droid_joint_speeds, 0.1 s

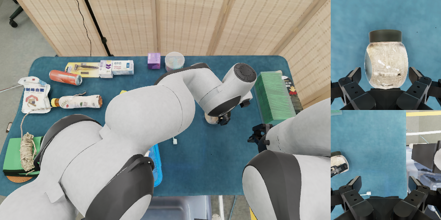R joints 1 -40 0 -154 0 114 44, 330 -241 300, -1 -1 -100, -100 -4 1, 85. L joints -22 45 -21 -89 21 131 -26, 551 -189 69, 2 1 -100, -93 -36 -2, 85. Camera 231 2 831, 38 4 -93, 10 -99 0

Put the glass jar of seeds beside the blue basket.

[0.00, 0.00, 0.00, 0.00, 0.00, 0.00, 0.00, 0.00, 0.05, -0.24, -0.07, 0.02, -0.10, -0.25, 0.06, 0.00]
